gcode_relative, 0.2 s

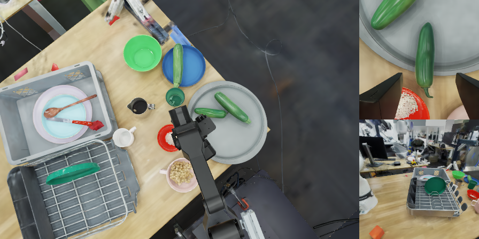R 335 -174 120, -2 -25 -97, -100 8 0, 50. Camera 331 -94 1054, 9 -8 -99, -65 -76 0

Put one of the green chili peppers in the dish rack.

G91 G1 X-0.1 Y-1.8 Z-11.6 A0.0 B0.0 C-0.4 S50.9
